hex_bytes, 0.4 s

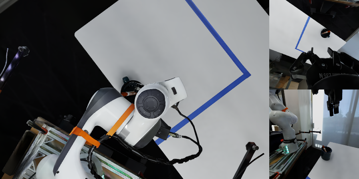R 88 1146 97, 12 98 15, -92 5 39, 64. Camera 1533, 1 100 10, 100 -1 0

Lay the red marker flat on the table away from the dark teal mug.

82B8B6A097F69B0A0EA14
